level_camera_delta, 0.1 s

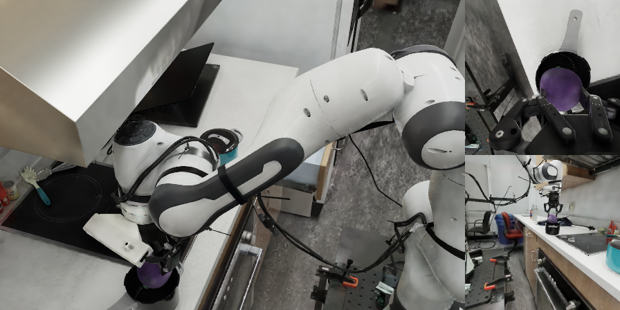R -161 853 622, -1 100 -3, -80 1 60, 55. Camera 1176, 0 66 75, 100 0 0

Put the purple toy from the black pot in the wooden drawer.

R498488507504499498460
